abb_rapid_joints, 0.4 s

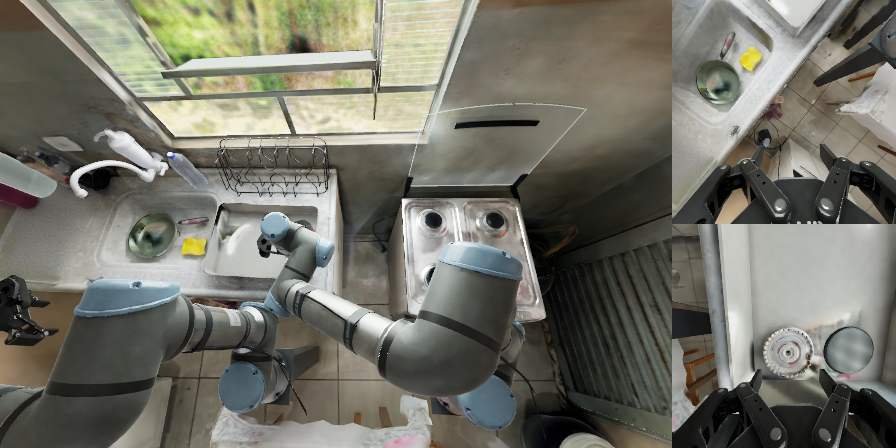R joints -25 -119 -95 -56 90 -23, 385 214 155, 0 0 -100, 100 -4 0, 87. L joints -2 -96 -91 -83 90 138, 149 829 383, -1 0 -100, -77 -64 0, 88. Camera 145 -1 1083, 37 9 -93, 3 -100 -8
T_ROB_R: MoveAbsJ [-25.0,-118.8,-95.4,-56.2,89.9,-23.0], vmax, fine, tool0;
T_ROB_R: g_MoveTo 87.1;
T_ROB_L: MoveAbsJ [-1.8,-96.2,-90.5,-83.4,90.1,138.0], vmax, fine, tool0;
T_ROB_L: g_MoveTo 87.6;

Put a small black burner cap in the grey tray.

T_ROB_R: MoveAbsJ [-27.3,-112.1,-96.1,-62.1,89.9,-25.2], vmax, fine, tool0;
T_ROB_R: g_MoveTo 87.6;
